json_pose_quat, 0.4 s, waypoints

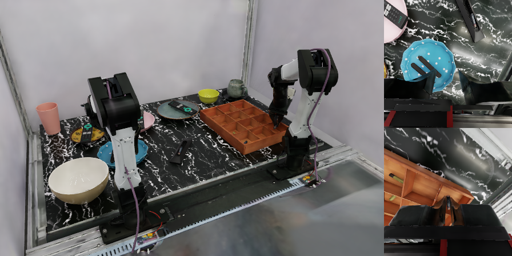R 232 -416 60, 21 -34 -92, -85 -53 0, 9. L 298 226 82, 25 -66 -70, -93 -37 2, 62. Camera -633 421 705, 78 -37 -51, -44 -90 0
{"right": {"position": [0.232, -0.416, 0.060], "rotation": [0.100, 0.855, -0.476, 0.178], "gripper": 0.009}, "left": {"position": [0.298, 0.226, 0.082], "rotation": [0.222, 0.765, -0.516, 0.314], "gripper": 0.062}}

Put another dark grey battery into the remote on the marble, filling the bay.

{"right": {"position": [0.242, -0.363, 0.121], "rotation": [0.107, 0.858, -0.457, 0.210], "gripper": 0.000}, "left": {"position": [0.297, 0.226, 0.082]}}
